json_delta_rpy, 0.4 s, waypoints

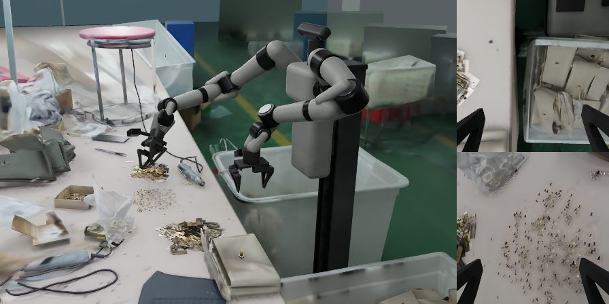R 582 -158 125, 45 57 -69, 27 -82 -50, 90. L 305 181 129, 0 -1 -100, -100 0 0, 89. Camera 914 1637 828, -32 -88 -34, -94 34 0

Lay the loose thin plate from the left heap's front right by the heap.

{"right": {"position": {"x": -77.9, "y": 12.6, "z": -45.8}, "rotation": {"roll": -16.3, "pitch": 19.9, "yaw": 5.7}, "grip": 0.99}}
